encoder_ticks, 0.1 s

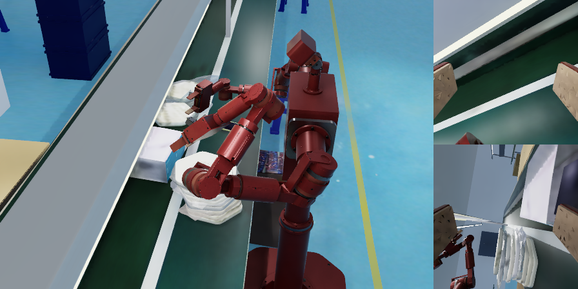R joints -80 42 86 -81 138 66 -9, 518 -360 186, 46 89 0, 15 -7 -99, 74. L joints -21 67 -55 -116 -80 140 -48, 389 387 485, 75 1 -66, -30 -88 -36, 74. Camera 122 1552 1300, 11 -82 -56, -99 -14 0
1136,2527,3022,1121,3615,2795,1951,74,1807,2815,1418,731,1140,3636,1507,74

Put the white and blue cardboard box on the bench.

1179,2629,3096,1207,3485,2871,1957,74,1807,2815,1418,731,1140,3636,1507,74
